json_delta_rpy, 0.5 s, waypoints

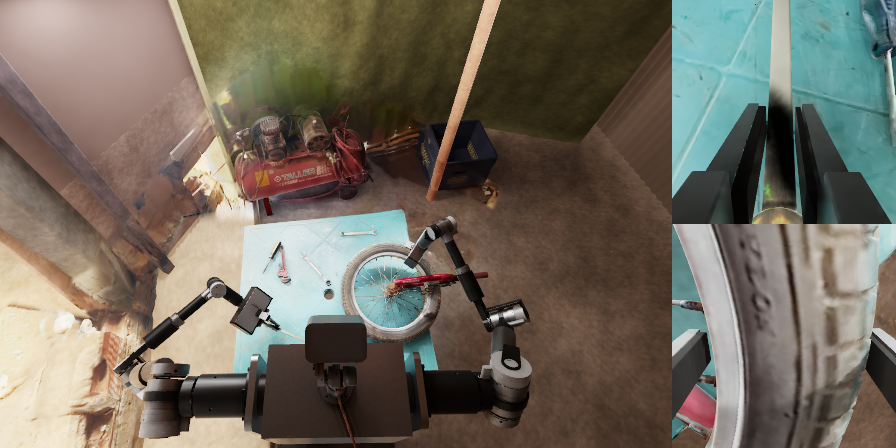R 576 -329 99, 20 3 -98, 80 -58 15, 58. L 302 226 61, -30 -65 -70, -91 42 -1, 11. Camera -130 6 1438, 55 -1 -84, -1 -100 0

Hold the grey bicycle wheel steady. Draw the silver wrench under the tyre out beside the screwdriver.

{"right": {"position": {"x": 0.7, "y": 1.3, "z": 0.4}, "rotation": {"roll": -0.2, "pitch": -0.4, "yaw": -0.4}, "grip": 0.54}, "left": {"position": {"x": -18.6, "y": 4.8, "z": -25.7}, "rotation": {"roll": 0.0, "pitch": 0.0, "yaw": -0.2}, "grip": 0.00}}
